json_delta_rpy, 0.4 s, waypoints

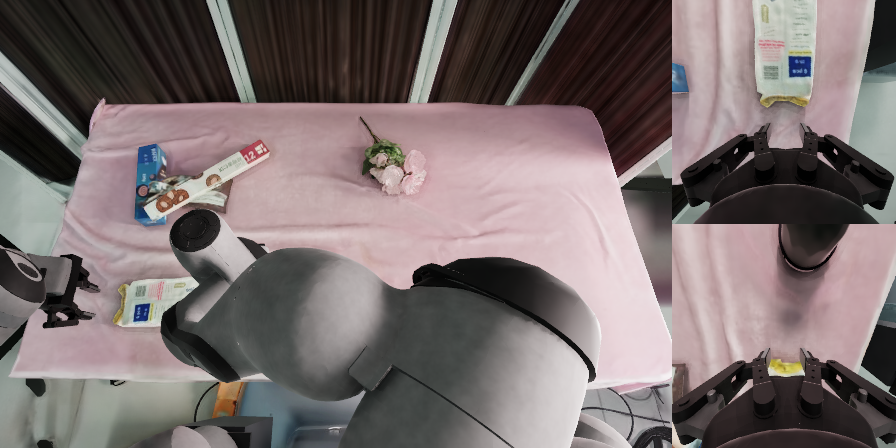R 333 217 58, -1 10 -100, -100 -7 0, 45. L 306 526 61, -1 -10 -99, -100 -7 2, 46. Camera 136 -18 855, 41 2 -91, 1 -100 -2

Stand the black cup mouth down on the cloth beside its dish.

{"right": {"position": {"x": -6.4, "y": -27.6, "z": 52.1}, "rotation": {"roll": -1.9, "pitch": -0.1, "yaw": -0.3}, "grip": 0.99}, "left": {"position": {"x": 3.4, "y": -98.1, "z": 57.2}, "rotation": {"roll": -17.3, "pitch": -1.6, "yaw": 0.2}, "grip": 0.99}}
